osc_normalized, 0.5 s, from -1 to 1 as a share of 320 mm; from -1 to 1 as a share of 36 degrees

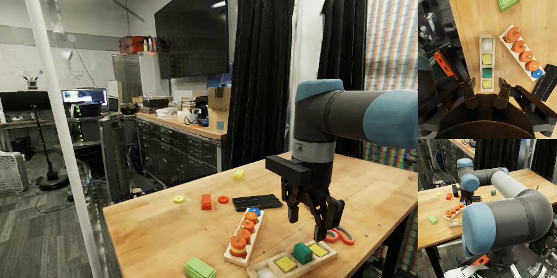R 268 53 95, -1 0 -100, 95 -31 0, 59. Camera 105 467 393, 73 -64 -24, -66 -75 -3

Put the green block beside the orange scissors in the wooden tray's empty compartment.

done
